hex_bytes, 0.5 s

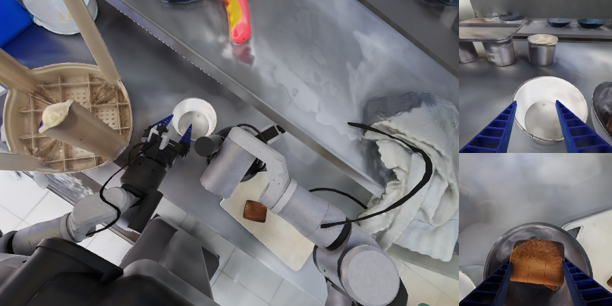R 174 651 131, 38 87 31, 54 6 -84, 69. L -27 639 200, 43 26 87, 90 0 -44, 58. Camera 760, 18 97 17, 98 -18 0

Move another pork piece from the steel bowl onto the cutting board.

873A117C77A788A7285AD8008008008008008006E3
